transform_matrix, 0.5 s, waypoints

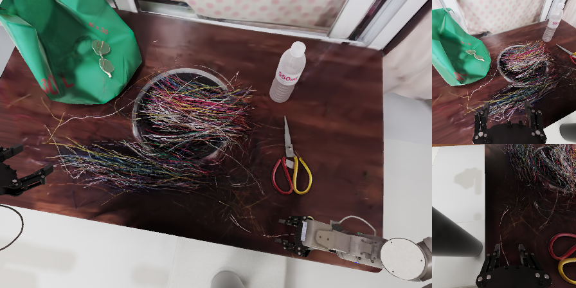R 219 -83 52, 6 71 -70, 100 -9 -1, 37. L 258 451 253, 75 -29 -59, -37 -93 -1, 70. Camera 184 81 767, 31 5 -95, 17 -99 0
right matrix: 0.070 0.996 0.063 0.219 0.698 -0.094 0.710 -0.083 0.713 -0.006 -0.701 0.052; gripper: 0.037
left matrix: 0.549 -0.367 0.751 0.258 -0.223 -0.930 -0.291 0.451 0.806 -0.008 -0.593 0.253; gripper: 0.070

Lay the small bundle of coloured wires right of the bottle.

right matrix: 0.018 1.000 0.015 0.208 0.705 -0.023 0.709 -0.075 0.709 -0.003 -0.705 0.048; gripper: 0.034
